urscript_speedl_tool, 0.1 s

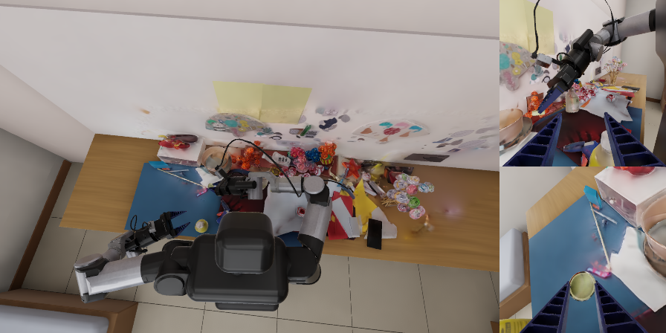R -211 1085 284, -84 52 17, 44 46 77, 31. L -305 1005 113, 90 -14 41, 41 -4 -91, 55. Camera 1244, -1 94 34, 100 1 0

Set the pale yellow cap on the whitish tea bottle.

speedl(in_tool([0.126, -0.094, -0.107, 0.63, 0.58, 0.70]), a=5) # right
rq_move(197) # right
speedl(in_tool([0.047, -0.132, 0.201, -0.22, 0.63, 0.54]), a=5) # left
rq_move(131) # left
